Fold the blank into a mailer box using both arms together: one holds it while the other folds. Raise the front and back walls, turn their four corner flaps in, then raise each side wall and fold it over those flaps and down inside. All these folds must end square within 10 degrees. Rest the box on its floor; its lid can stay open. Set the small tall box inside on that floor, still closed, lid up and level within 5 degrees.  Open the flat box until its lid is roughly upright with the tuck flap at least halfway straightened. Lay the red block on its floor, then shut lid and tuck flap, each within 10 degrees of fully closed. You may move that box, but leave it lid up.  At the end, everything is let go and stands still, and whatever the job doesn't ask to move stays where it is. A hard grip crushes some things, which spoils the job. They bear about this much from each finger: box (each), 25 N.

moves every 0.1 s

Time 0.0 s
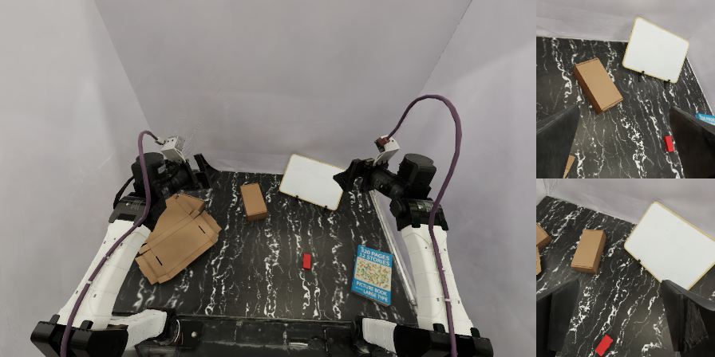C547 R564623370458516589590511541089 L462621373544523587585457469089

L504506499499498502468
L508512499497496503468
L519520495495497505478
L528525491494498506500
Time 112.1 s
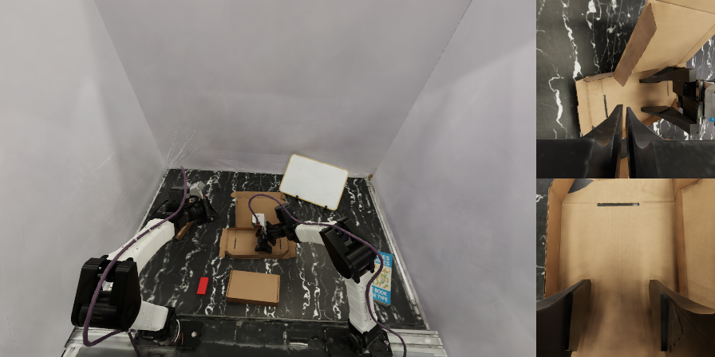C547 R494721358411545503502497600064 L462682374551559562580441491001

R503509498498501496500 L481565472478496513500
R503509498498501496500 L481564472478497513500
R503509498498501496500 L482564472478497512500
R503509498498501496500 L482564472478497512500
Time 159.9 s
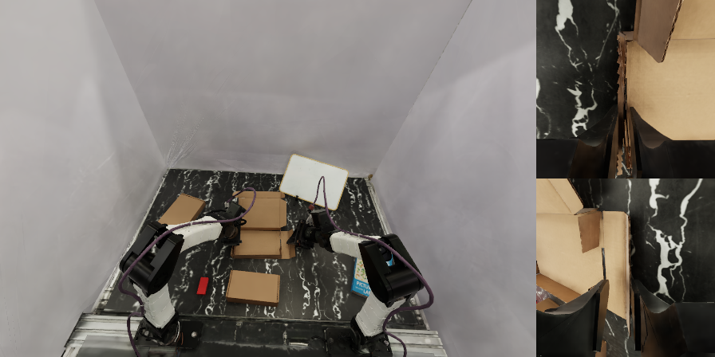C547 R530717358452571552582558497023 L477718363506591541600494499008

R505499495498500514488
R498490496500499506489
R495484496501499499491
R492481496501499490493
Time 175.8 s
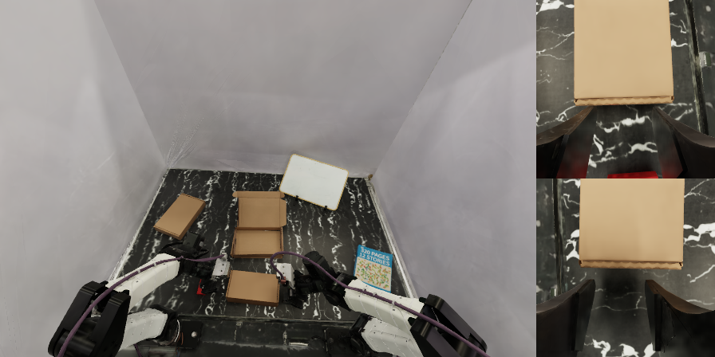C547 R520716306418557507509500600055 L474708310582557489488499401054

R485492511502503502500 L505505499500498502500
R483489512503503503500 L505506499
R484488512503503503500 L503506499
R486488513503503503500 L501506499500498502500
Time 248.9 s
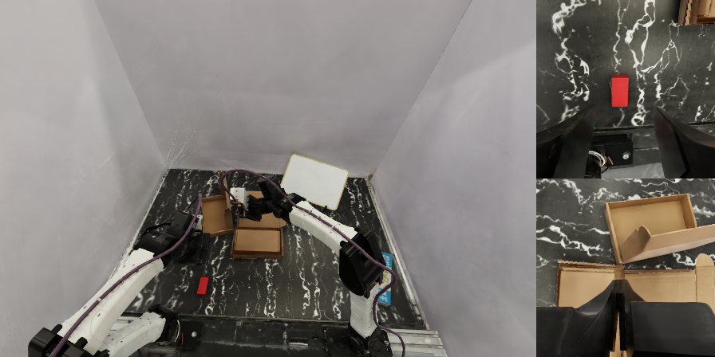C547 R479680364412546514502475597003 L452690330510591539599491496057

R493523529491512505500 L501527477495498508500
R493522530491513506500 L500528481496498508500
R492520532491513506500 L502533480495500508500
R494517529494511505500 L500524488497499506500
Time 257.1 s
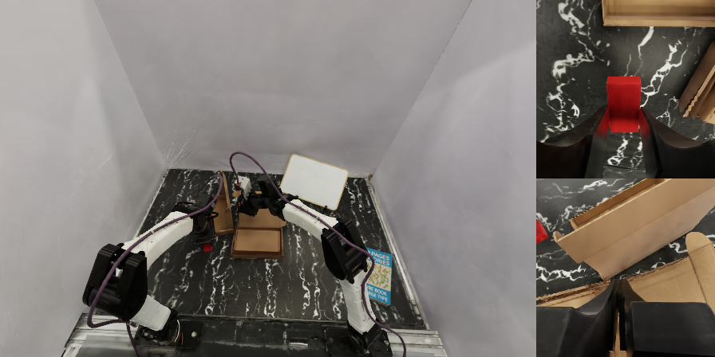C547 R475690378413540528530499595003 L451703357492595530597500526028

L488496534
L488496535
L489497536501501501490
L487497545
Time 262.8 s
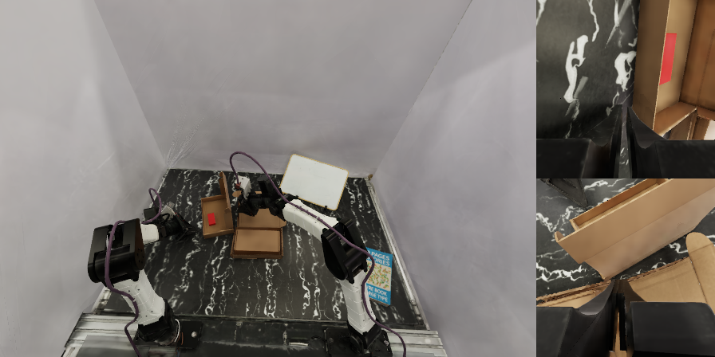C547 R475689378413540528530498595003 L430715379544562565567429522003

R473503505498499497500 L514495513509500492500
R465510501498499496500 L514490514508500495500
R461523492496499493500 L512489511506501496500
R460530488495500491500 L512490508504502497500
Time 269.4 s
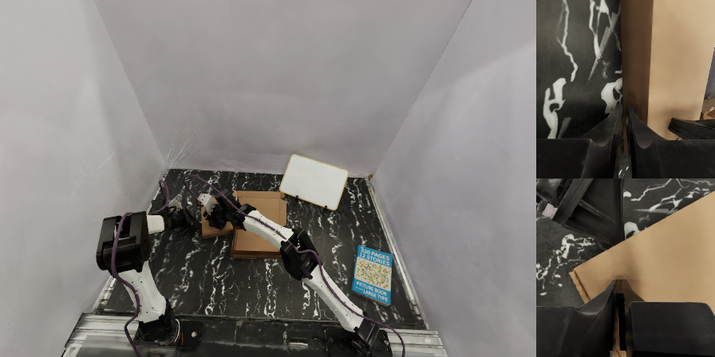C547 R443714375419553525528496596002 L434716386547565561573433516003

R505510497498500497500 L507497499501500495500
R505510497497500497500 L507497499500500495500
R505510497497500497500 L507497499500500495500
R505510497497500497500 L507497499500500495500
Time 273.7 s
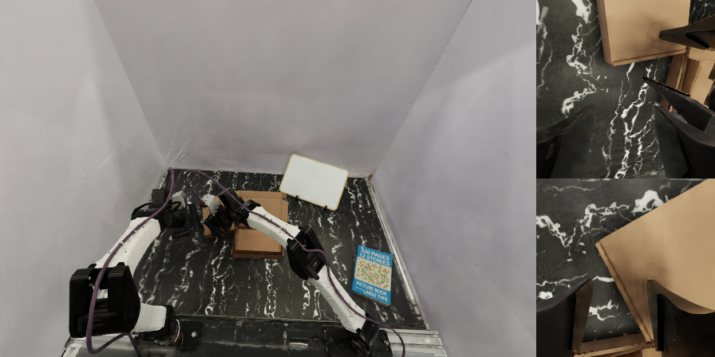C547 R451710367423561517526505596059 L440691363527582551591461514059

R515426508511495513500 L457498507502491521500
R503417516514496517500 L458498508503491520500
R490417520515497518500 L458498508503491519500
R487429515514496517500 L459498509504491519500
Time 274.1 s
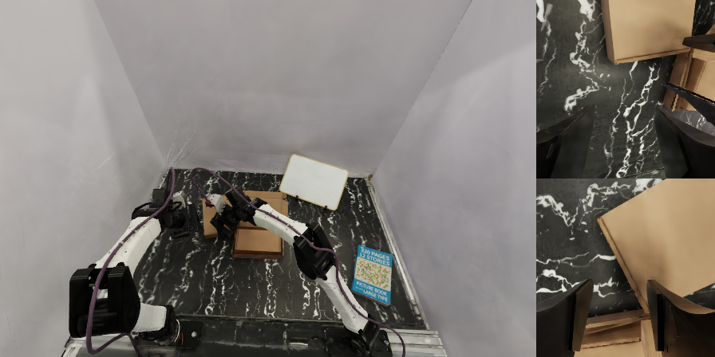C547 R458707366424563516525506597059 L440691363525583550592464515059

R501431510512495514500 L460495508504492520500
R504431509512495514500 L460494508504492520500
R517430506511494512500 L462495508504492519500
R525431505511494511500 L465497507503492517500
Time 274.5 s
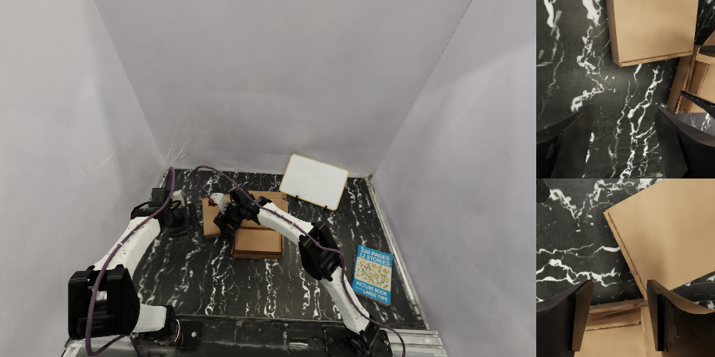C547 R463703365423562514521505598059 L438690363521583551593467515059

R532437501509493509500 L466499506502492516500
R526444501509494508500 L467500506502492515500
R527447499508494507500 L467500506502492515500
R529451495507493506500 L469499505502492514500
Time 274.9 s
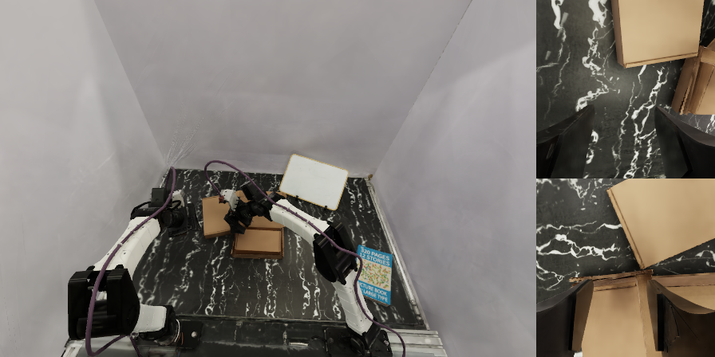C547 R473696363422562512518504598059 L437690364518584552594470515059

R536454491506492504500 L473499505502493512500
R529455495506494505500 L477499505502493510500
R530453496507494505500 L481499504501494508500
R532455494507493505500 L487500503501495506500
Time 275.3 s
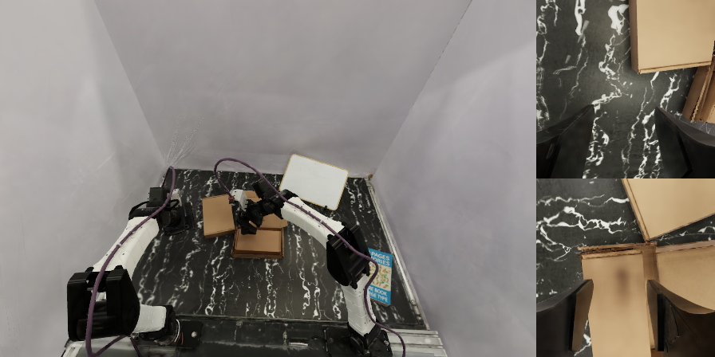C547 R483692360423564509515504599059 L433690365512584553595476517059

R538457490506492504500 L492500502500497504500
R531459493505493505500 L496501501
R530458494506494505500
R527461494506494505500
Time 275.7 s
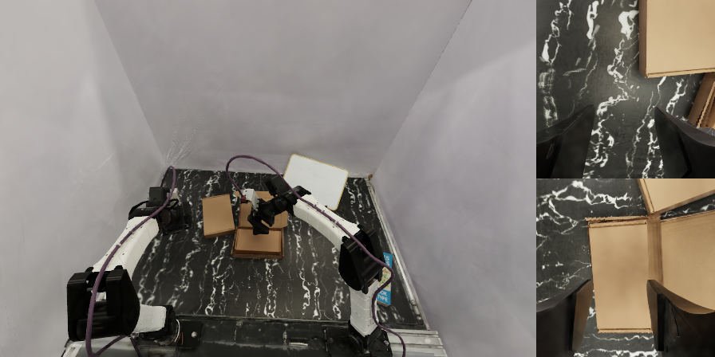C547 R495687357425566505510504599059 L430690365507584554596480520059

R527464492505494504500
R525464494505494505500
R519466496505495505500
R515468496505495506500
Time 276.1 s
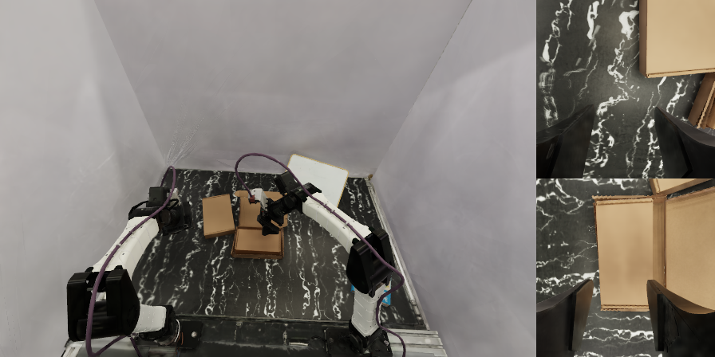C547 R503684355426567503507504600059 L430690365507584554596480520059

R512470496506496506500
R510470497506497506500
R509469498506497506500
R508468500506497507500
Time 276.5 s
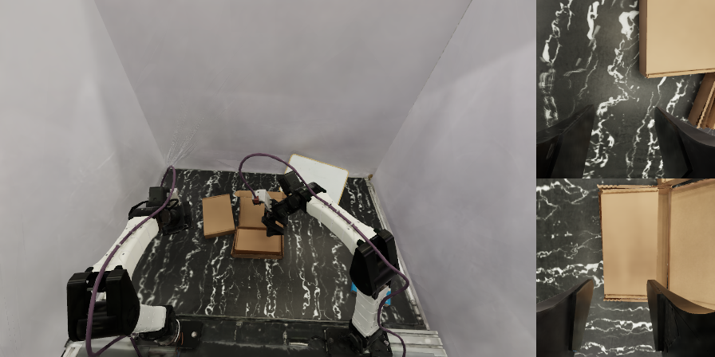C547 R506683353427568501506505600059 L430690366507584554596480520059

R507469501506498507500
R507469501506498507500
R504469501507498507500
R502471501506498507500
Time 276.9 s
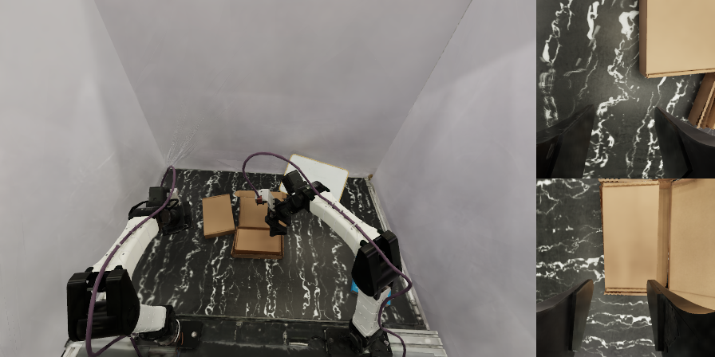C547 R509682353427568501505505600059 L430690366507584554596480520059

R499472501506498507500
R499474502506498507500
R498474503506498507500
R498473503506499507500
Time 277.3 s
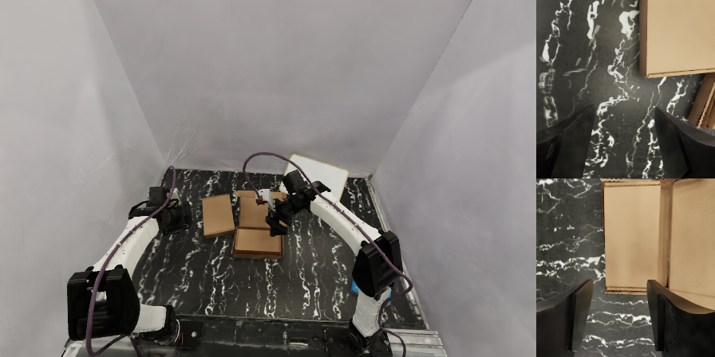C547 R509681353427568500505504600059 L430690366507584554596480520059

R498475503506499507500
R498479503505499506500
R497487503504499504500
R496495504
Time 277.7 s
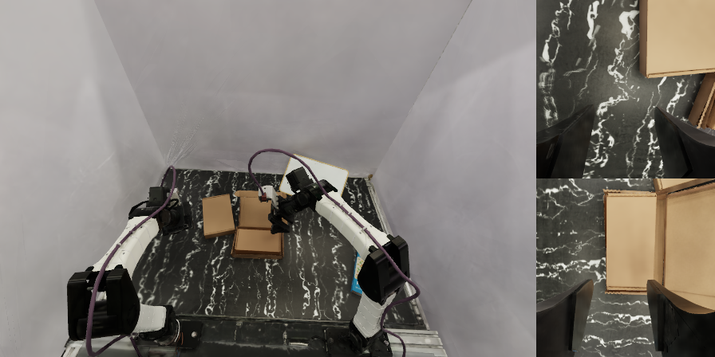C547 R510675352423564502503501600059 L430690366507584554596480520059

R496500505
R497500505
R497501504
R498503503
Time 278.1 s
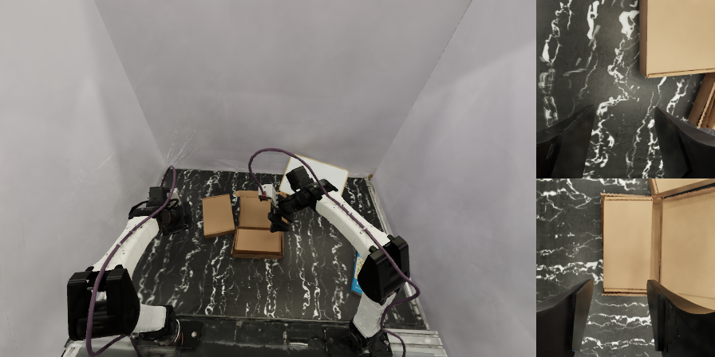C547 R509674353422563504503499600059 L430690366507584554596480520059

R499504502
R499505501
R500505500
R500505500
R500505500
R500504500
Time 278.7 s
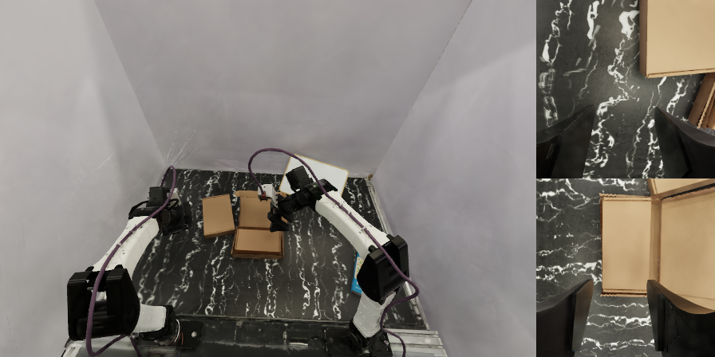C547 R509675354422563503503499600059 L430690366507584554596480520059

R500503500
hold
hold
hold
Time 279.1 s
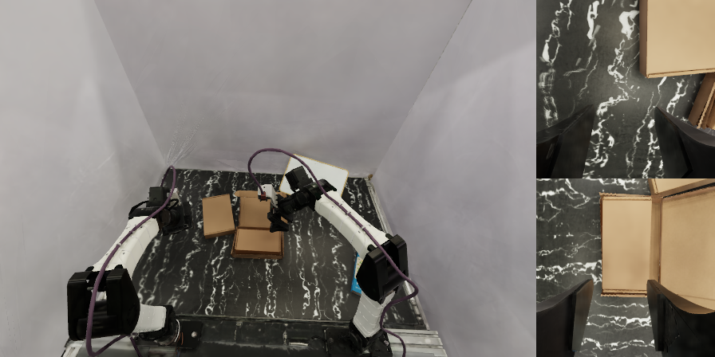C547 R509675354422563503503499600059 L430690366507584554596480520059

hold
hold
hold
hold
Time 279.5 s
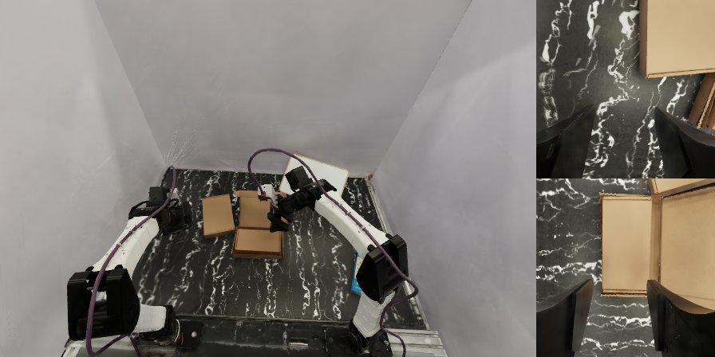C547 R509675354422563503503499600059 L430690366507584554596480520059

hold
hold
hold
hold
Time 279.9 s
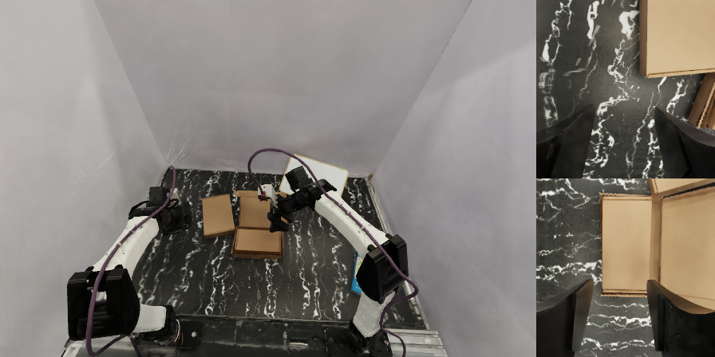C547 R509675354422563503503499600059 L430690366507584554596480520059

done
